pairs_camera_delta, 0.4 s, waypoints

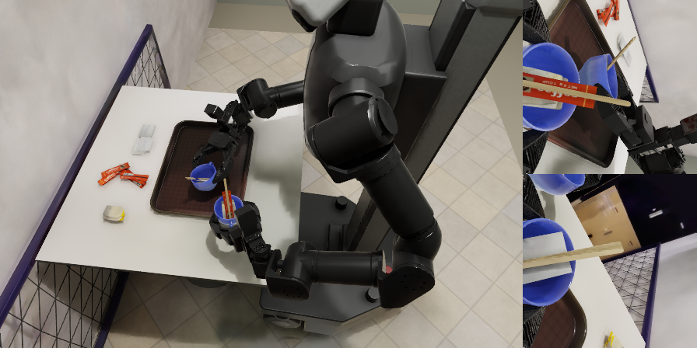R -187 19 1166, -45 87 -20, -79 -28 55, 84. L -101 100 1094, -42 -48 77, 89 -37 26, 84. Camera 1053, 0 -59 -81

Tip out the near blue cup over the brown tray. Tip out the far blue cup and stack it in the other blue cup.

R: position x=-10 y=+6 z=-8 rotation rx=-0.4 ry=+0.8 rz=+0.9 grip=-15 | L: position x=-7 y=-5 z=-2 rotation rx=+0.1 ry=-0.4 rz=-0.4 grip=-15
